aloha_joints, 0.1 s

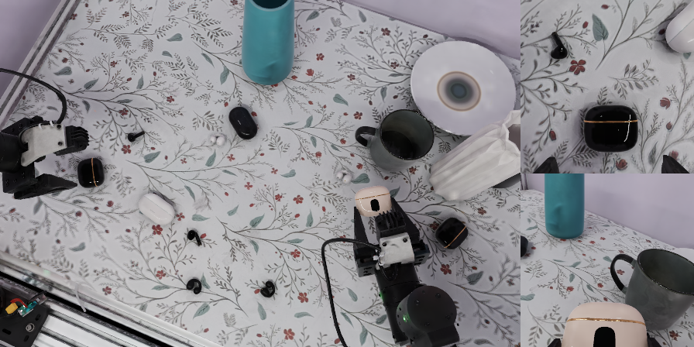R joints 37 108 32 64 6 -8, 371 -136 96, 84 51 -21, 54 -82 17, 54. L joints 8 78 43 -42 26 61, 260 362 71, 27 -41 -87, -84 -55 0, 69. Camera 185 -14 757, 25 10 -96, 37 -93 0
[0.146, 1.367, 0.756, -0.732, 0.458, 1.067, 0.74, 0.653, 1.889, 0.554, 1.114, 0.102, -0.142, 0.58]

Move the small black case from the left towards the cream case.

[0.142, 1.367, 0.746, -0.728, 0.463, 1.063, 0.75, 0.588, 1.841, 0.528, 0.948, -0.007, -0.072, 0.53]
